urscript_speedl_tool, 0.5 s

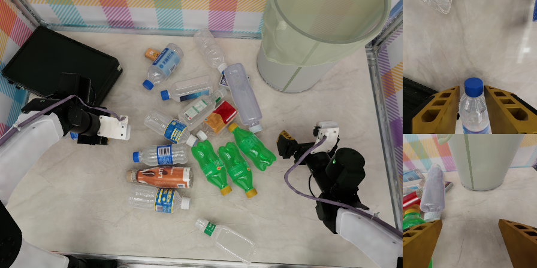R 276 680 218, -16 43 89, 99 11 13, 93. L -275 713 237, 11 98 18, -8 19 -98, 38. Camera 753, 0 95 30, 100 0 0

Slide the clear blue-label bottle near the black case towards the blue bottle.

speedl(in_tool([0.000, 0.000, 0.000, 0.00, 0.00, 0.00]), a=5) # right
rq_move(0) # right
speedl(in_tool([0.001, 0.000, 0.002, -0.01, 0.00, -0.01]), a=5) # left
rq_move(191) # left
